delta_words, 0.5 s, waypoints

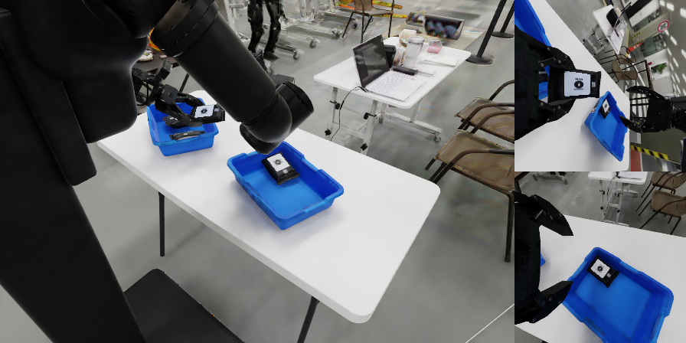R 14 519 886, 19 94 28, -38 34 -86, 103. L -185 541 978, 84 54 10, -4 25 -97, 66. Camera 697, 0 63 78, 100 -1 0

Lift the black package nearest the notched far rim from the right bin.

R right 59 down 66 near 53 tipnear 5 cw 33 tipleft 9 close 20 L left 114 down 21 away 107 tipnear 15 ccw 22 tipleft 7 close 19
